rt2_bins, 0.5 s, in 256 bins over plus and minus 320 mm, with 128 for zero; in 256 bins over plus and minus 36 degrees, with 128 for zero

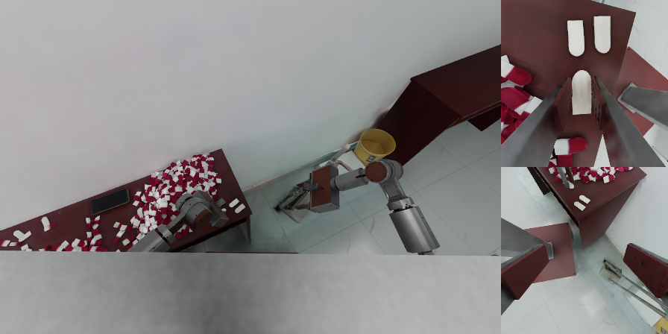R 389 -183 199, 9 56 -82, 99 -17 -1, 84. L 380 137 44, 23 -26 -94, -76 -65 -1, 21. Base. Camera 63 -1 974, 51 1 -86, 1 -100 -1

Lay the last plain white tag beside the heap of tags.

0 128 128 128 128 128 128 0 126 122 127 127 129 128 198 128 128 128
